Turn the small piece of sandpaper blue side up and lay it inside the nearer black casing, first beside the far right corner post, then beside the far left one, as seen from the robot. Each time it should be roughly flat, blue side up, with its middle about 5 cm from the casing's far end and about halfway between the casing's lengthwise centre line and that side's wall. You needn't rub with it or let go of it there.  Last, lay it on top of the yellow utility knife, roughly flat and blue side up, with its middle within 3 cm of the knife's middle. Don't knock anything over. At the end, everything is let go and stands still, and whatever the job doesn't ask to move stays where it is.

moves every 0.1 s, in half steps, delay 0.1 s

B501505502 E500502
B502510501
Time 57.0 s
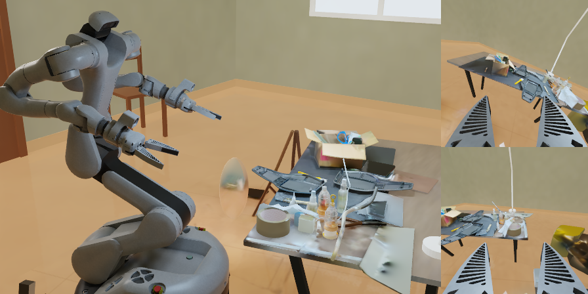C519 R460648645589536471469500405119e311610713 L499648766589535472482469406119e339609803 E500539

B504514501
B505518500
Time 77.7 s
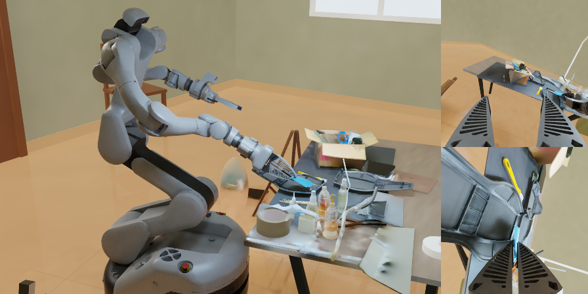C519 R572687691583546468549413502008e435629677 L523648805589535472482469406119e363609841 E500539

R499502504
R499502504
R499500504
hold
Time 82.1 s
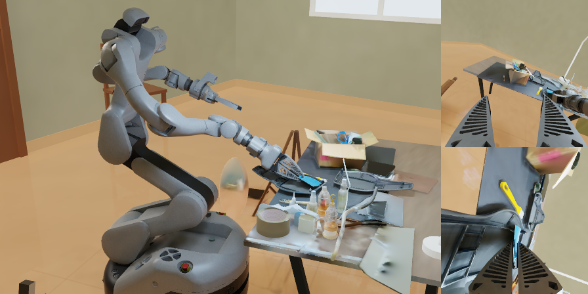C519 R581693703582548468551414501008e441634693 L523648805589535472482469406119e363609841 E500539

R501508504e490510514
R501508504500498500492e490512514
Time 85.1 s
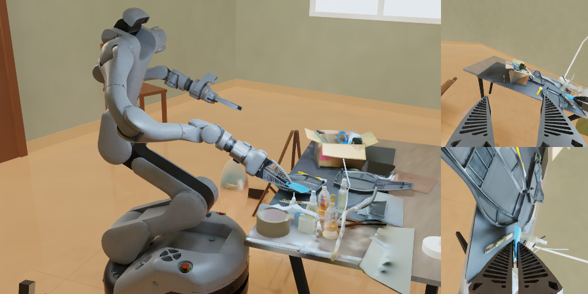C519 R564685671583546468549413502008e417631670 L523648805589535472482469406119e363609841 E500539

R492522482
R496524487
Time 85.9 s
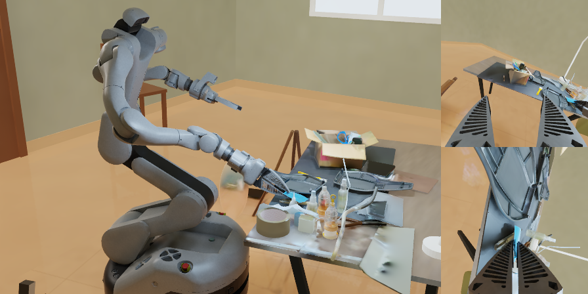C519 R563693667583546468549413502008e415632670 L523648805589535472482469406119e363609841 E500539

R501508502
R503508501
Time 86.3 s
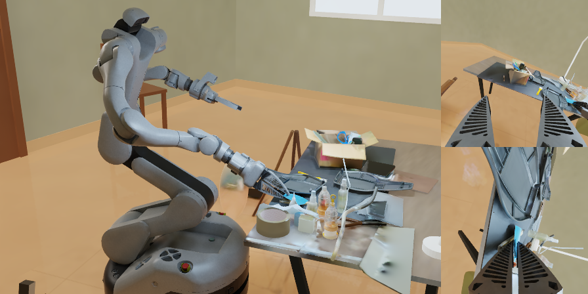C519 R563695667583546468549413502008e415633671 L523648805589535472482469406119e363609841 E500539

hold
R501496502
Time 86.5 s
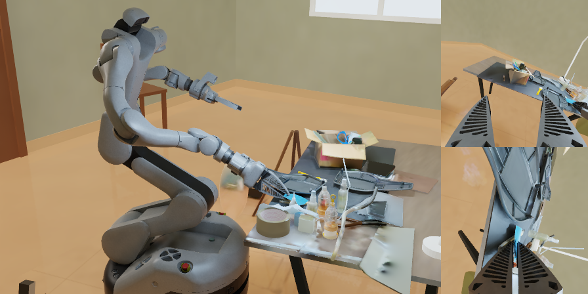C519 R563695667583546468549413502008e415633671 L523648805589535472482469406119e363609841 E500539

hold
hold
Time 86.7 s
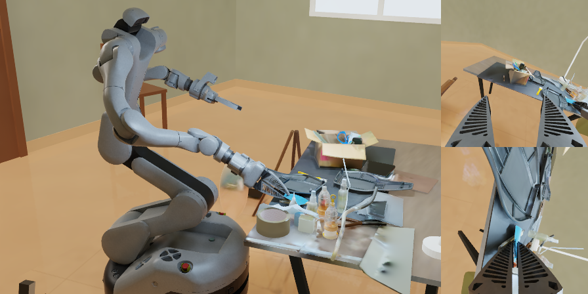C519 R563695667583546468549413502008e415633671 L523648805589535472482469406119e363609841 E500539

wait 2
R504492499502498506514
R508486497504498513512
R509484497509500522515
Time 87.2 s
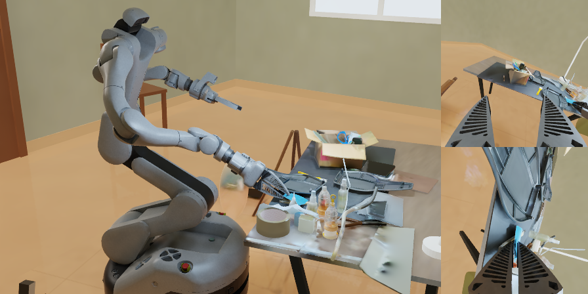C519 R563695667582549469552414501013e416632670 L523648805589535472482469406119e363609841 E500539

R506488498511500526506
R506488500510500530506
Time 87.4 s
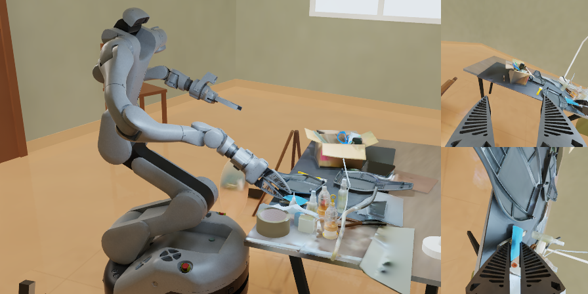C519 R563694667577557471559419498021e419629668 L523648805589535472482469406119e363609841 E500539

R504492501511500534500
R508490499513500534505
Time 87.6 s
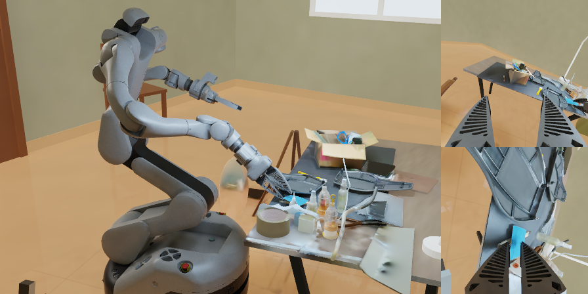C519 R562694667569567473568427495025e424625666 L523648805589535472482469406119e363609841 E500539

R506490500513498532500
R504492501513498532500
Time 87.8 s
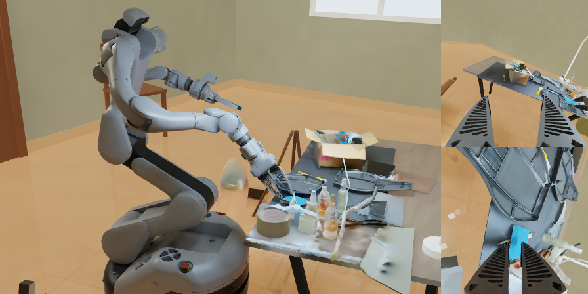C519 R562694668560576477577437491027e430621666 L523648805589535472482469406119e363609841 E500539

R504496499511500532500
R506494500508500525500
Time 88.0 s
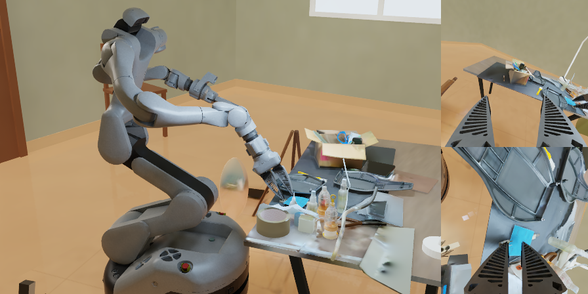C519 R562694667551584481584447489028e437618666 L523648805589535472482469406119e363609841 E500539

R506492504506500519500
R496494506504498513507
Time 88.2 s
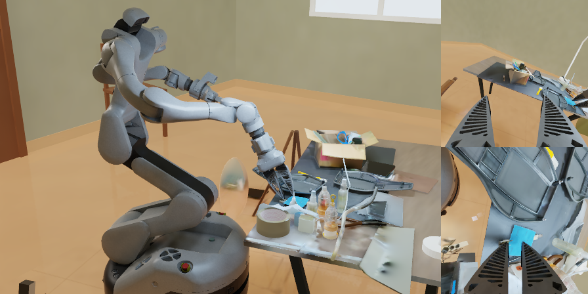C519 R562694667544588483588454487028e442615668 L523648805589535472482469406119e363609841 E500539

R492490507503498508507
R483488506501500504508
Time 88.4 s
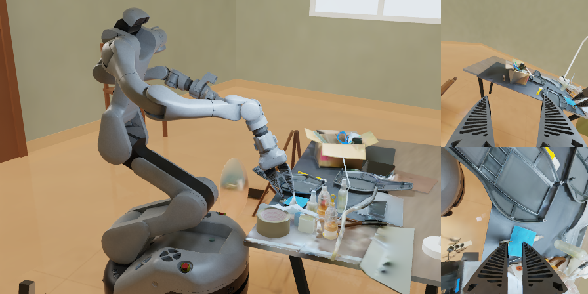C519 R562693668541590484590457487032e444614669 L523648805589535472482469406119e363609841 E500539

R477482508501500502505e490478476
R471466508501502502508e484470465
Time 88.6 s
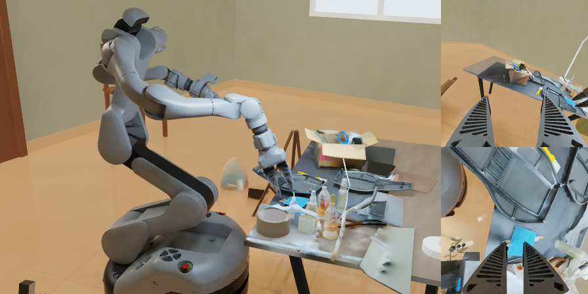C519 R560692669539591485590459488036e444612667 L523648805589535472482469406119e363609841 E500539

R475444500499502498506
R466432505499502498510
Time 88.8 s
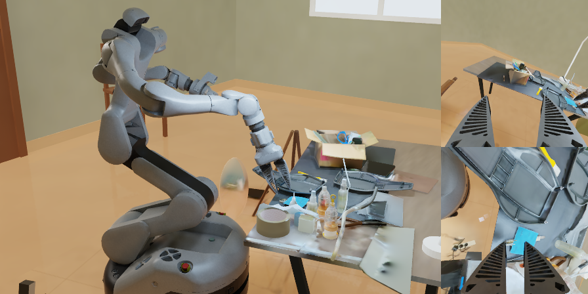C519 R558688670540591485590459488041e442610664 L523648805589535472482469406119e363609841 E500539

R456426508500502500508
R475448502e489464474
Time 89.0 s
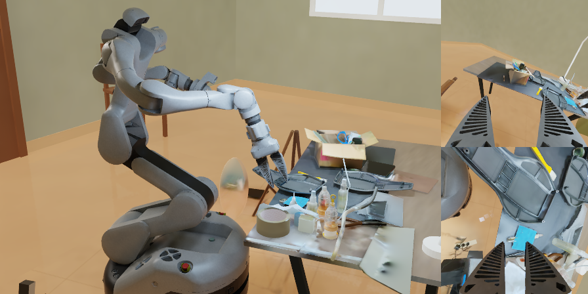C519 R554682672539591486590459488047e440607661 L523648805589535472482469406119e363609841 E500539

R494478494e497476486
R500492494
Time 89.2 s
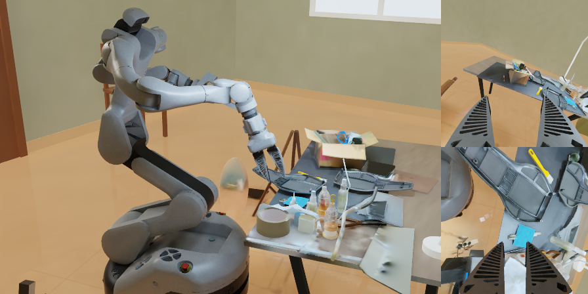C519 R552678672540591485590459488049e439605659 L523648805589535472482469406119e363609841 E500539

R499496496
hold
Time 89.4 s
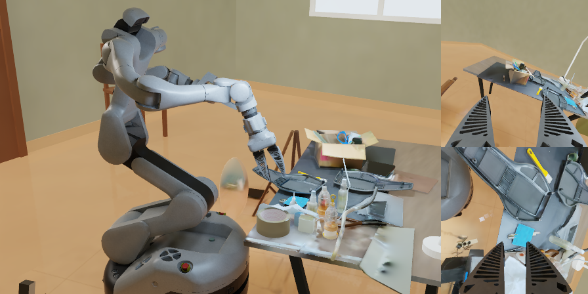C519 R552678672540590485590458488049e439604659 L523648805589535472482469406119e363609841 E500539

hold
hold
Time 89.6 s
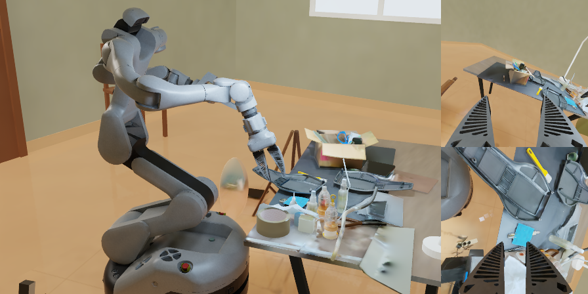C519 R552677672540590485590458487049e439604659 L523648805589535472482469406119e363609841 E500539

hold
hold
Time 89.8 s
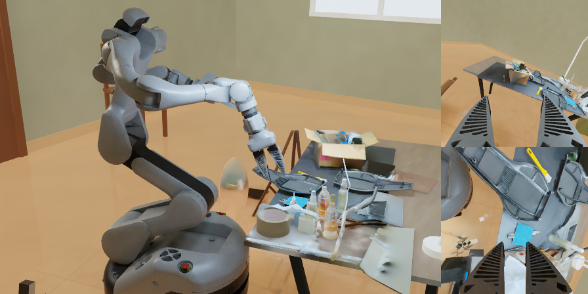C519 R552677672540590485590458487049e439604659 L523648805589535472482469406119e363609841 E500539

hold
hold
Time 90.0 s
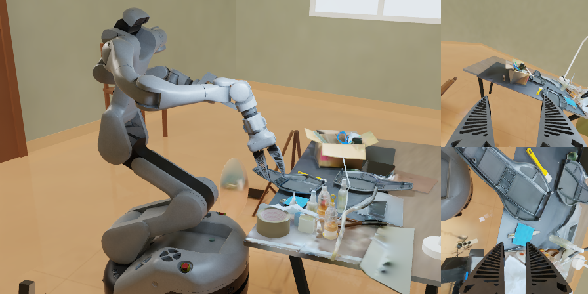C519 R552677672540590485590458487049e439604659 L523648805589535472482469406119e363609841 E500539

hold
hold
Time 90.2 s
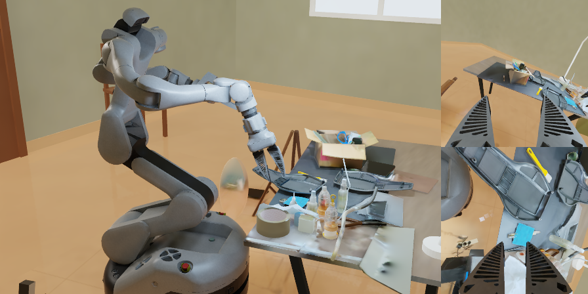C519 R552677672540590485590458487049e439604659 L523648805589535472482469406119e363609841 E500539

hold
hold
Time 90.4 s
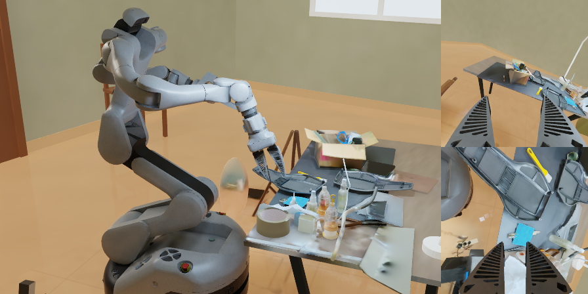C519 R552677672540591485590458487049e439604659 L523648805589535472482469406119e363609841 E500539

hold
hold
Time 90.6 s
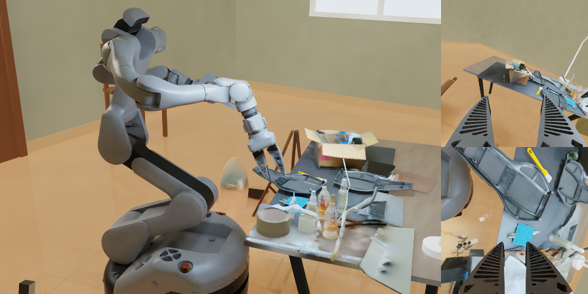C519 R552677672540591485590458487049e439604659 L523648805589535472482469406119e363609841 E500539

hold
hold
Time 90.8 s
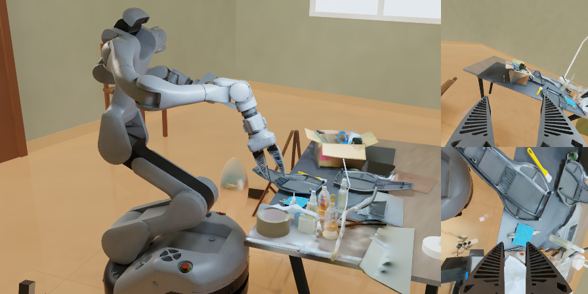C519 R552677672540591485590458487049e439604659 L523648805589535472482469406119e363609841 E500539

done
